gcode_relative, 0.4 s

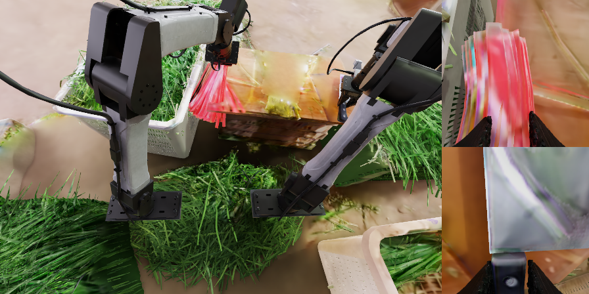R 335 -469 329, 1 -2 -100, -37 -93 2, 26. L 479 -31 406, 60 -5 -80, -13 -99 -4, 25. Camera -83 -8 840, 44 -2 -90, -2 -100 0

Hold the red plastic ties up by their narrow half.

T1 G91 G1 X-7.3 Y-10.0 Z-2.2 A-0.2 B0.2 C-3.7 S0.0
T2 G91 G1 X5.2 Y14.8 Z18.0 A-0.1 B-0.3 C1.8 S0.0
